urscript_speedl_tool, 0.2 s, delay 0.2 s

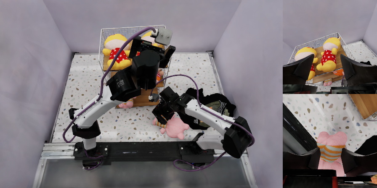R 112 872 307, -42 90 7, 57 20 80, 61. L 26 445 443, 12 2 99, 96 24 -12, 88. Camera 980, -1 88 47, 100 1 0

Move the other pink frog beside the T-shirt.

speedl(in_tool([-0.022, 0.011, 0.047, 0.00, -0.01, -0.02]), a=5) # right
rq_move(196) # right
speedl(in_tool([0.000, 0.000, 0.000, 0.00, 0.00, 0.00]), a=5) # left
rq_move(0) # left
